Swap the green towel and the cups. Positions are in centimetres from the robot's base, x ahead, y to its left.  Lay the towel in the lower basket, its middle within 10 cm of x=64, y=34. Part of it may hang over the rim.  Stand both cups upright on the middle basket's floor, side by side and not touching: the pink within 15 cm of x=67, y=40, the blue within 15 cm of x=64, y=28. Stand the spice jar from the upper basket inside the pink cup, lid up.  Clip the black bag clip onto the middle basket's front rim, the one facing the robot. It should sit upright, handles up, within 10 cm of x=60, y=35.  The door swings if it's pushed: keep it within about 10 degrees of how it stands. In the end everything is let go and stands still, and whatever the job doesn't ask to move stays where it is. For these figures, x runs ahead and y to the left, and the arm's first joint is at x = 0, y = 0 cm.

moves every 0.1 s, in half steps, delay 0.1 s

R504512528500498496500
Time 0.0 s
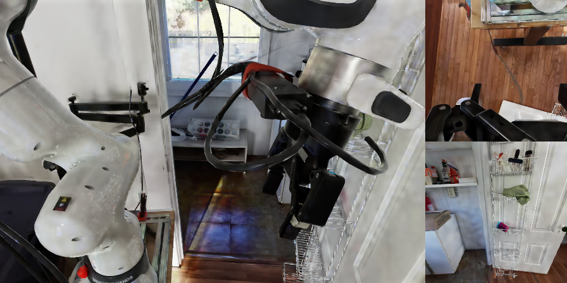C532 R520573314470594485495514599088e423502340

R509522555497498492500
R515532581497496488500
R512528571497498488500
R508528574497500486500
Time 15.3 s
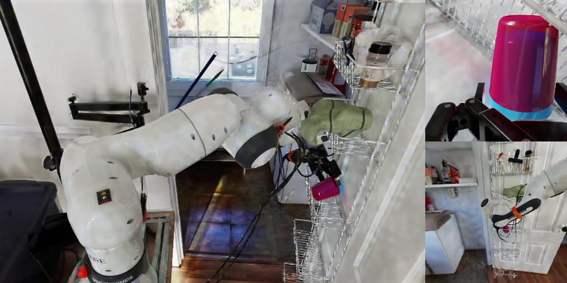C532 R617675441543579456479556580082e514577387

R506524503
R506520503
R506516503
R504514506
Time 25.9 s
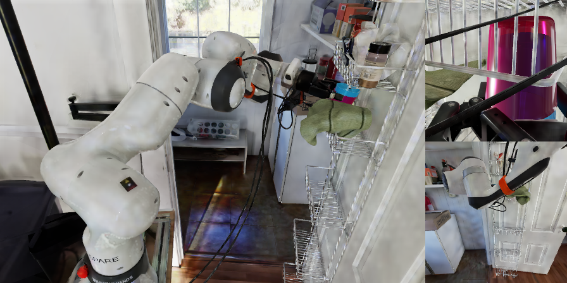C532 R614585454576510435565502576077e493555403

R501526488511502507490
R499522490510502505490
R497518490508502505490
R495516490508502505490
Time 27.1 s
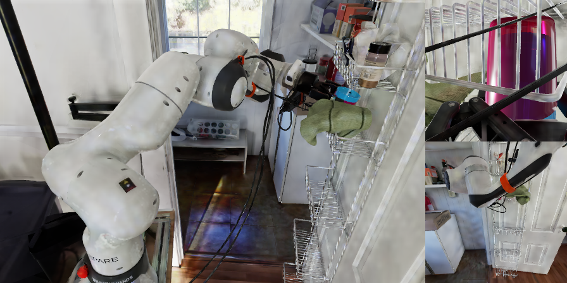C532 R614588452575515435565500576077e494553402

R500504500
R500504500
R500504500
R500504500500500502514
R500504500500500502512
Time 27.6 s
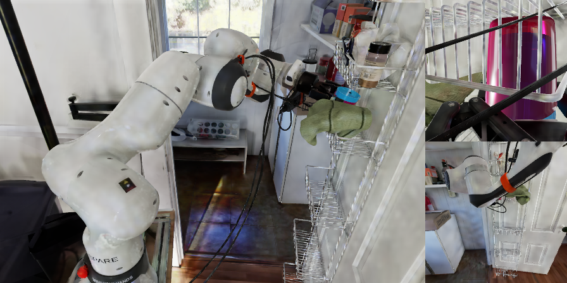C532 R614588452575515435565500576077e494553402

R500504500500500500512
R502500502500500500506
R502494502
R502492502
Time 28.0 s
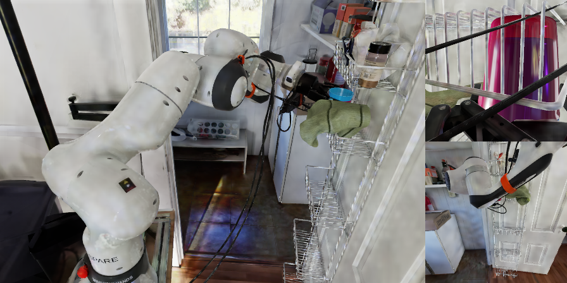C532 R614589452575516435565501576089e494553402

R502492502
R502492502
R502494502
R502494502
R502496502
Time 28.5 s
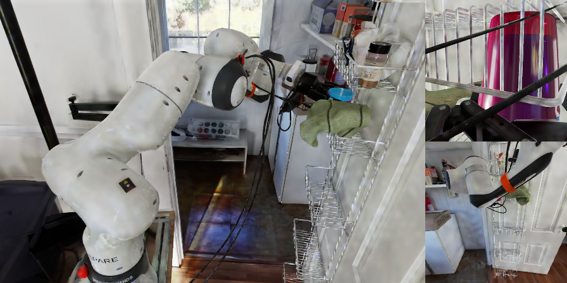C532 R614589452575516435565500576089e494553402

hold
hold
R480494520
R457486540
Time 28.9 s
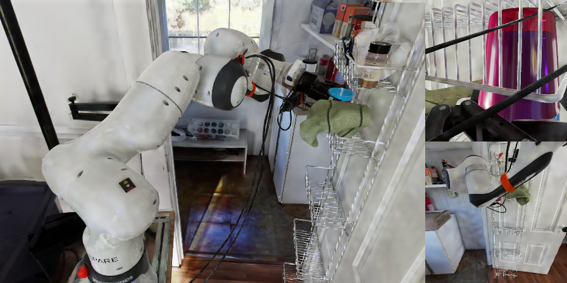C532 R614588452575516436565500576089e493553402

R457484538
R442480547
R432480552
R443486541
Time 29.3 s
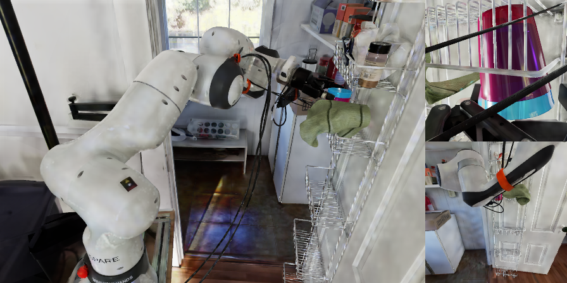C532 R608585459576516437564498577089e491553404

R436496524483496510500
R428506502469490517500
R416510485460482520500
R406504476454478522500
